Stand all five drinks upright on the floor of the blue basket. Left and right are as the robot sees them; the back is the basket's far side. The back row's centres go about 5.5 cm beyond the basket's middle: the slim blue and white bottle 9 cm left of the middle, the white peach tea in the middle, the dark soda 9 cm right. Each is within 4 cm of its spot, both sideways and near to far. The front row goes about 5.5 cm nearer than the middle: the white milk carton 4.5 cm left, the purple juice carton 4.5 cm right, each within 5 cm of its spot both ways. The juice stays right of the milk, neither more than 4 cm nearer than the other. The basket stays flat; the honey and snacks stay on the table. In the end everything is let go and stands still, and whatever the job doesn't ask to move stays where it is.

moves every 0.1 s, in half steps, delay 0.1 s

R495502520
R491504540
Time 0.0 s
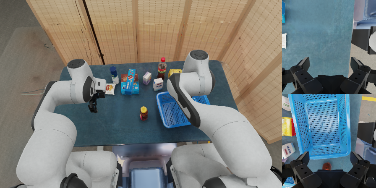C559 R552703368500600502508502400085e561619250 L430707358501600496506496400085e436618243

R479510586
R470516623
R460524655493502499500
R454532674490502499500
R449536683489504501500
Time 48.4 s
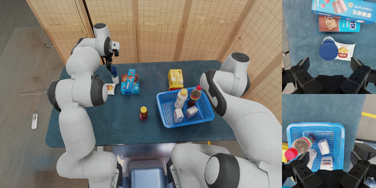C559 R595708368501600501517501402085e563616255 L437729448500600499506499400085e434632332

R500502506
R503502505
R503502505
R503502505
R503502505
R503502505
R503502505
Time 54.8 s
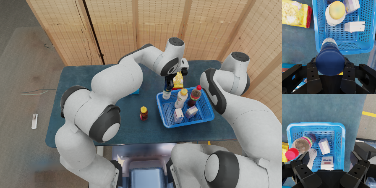C559 R595709369500600500517500401085e563616257 L534709390500600499515499401042e454618306

L525592490
L507628504
L498638509
L496632507
L496596510
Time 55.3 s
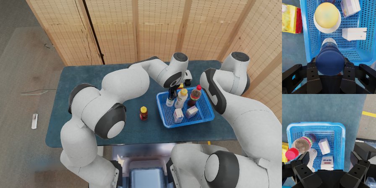C559 R595709369500600500517500401085e563616257 L540732386500600499515499401042e458622310

L498560511
L499520513
L499494513
L498482511
L498480511
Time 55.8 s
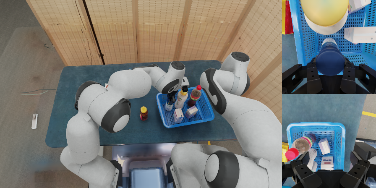C559 R595709369500600500517500401085e563616257 L539742386500600499515499401042e461625315

L498492509
L497504506
L499512501
L499518499
L500518497
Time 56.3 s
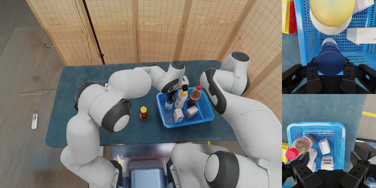C559 R595709369500600500517500401085e563616257 L539741388500600500517500401042e461625315

L500518497
L500516497
L500516500
L500514500
L500510500
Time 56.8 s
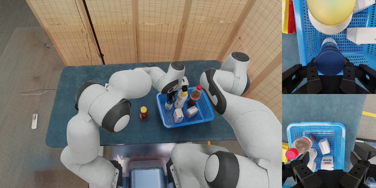C559 R595709369500600500517500401085e563616257 L539743387500600500517500401042e461625315

L500506500
L501506499
L501502499500500500518
L501500499500500500518
L501478499500500500540
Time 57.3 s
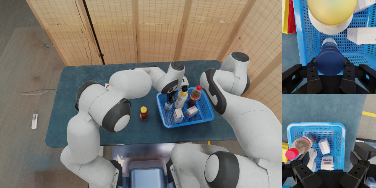C559 R595709369500600500517500401085e563616257 L539743387500600500517500401044e461625315

L501456499500500500538
L499400499499500501527
L496350496499500501515
L494320492
L496312483
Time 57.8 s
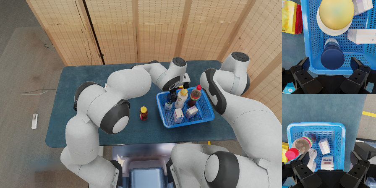C559 R595709369500600500517500401085e563616257 L540729390499600503518503402085e460623312

L496350478494502497500
L496392475491502498500
L497444476491504498500
L497476479490506499500
L499490477490506499500
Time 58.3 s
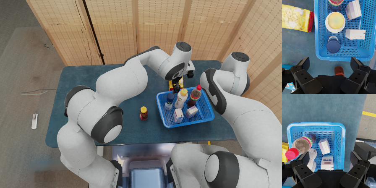C559 R595709369500600500517500401085e563616257 L539710390499600505519505402085e456619305

L499492477489506498500
L500492479489506498500
L500492479490506499500
L499490486493504499500
L500490492
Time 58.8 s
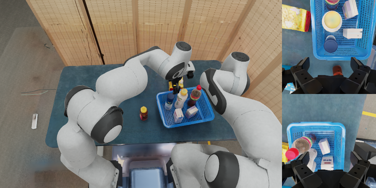C559 R595709369500600500517500401085e563616257 L539710388499600502518502402085e456619305

L497490497
L496494502
L496496502
L496498499
hold
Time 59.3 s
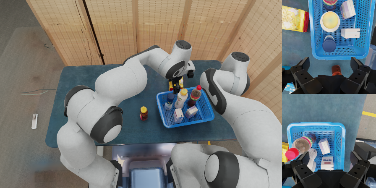C559 R595709369500600500517500401085e563616257 L539709388500600500517500401085e456619305

hold
hold
hold
hold
hold
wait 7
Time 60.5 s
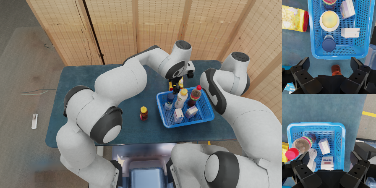C559 R595709369500600500517500401085e563616257 L539709387500600500517500401085e456619305

hold
hold
hold
hold
hold
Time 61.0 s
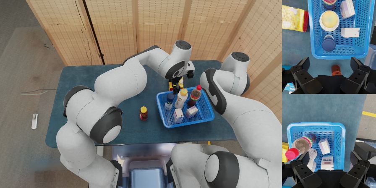C559 R595709369500600500517500401085e563616257 L539709387500600500517500401085e456618305

done
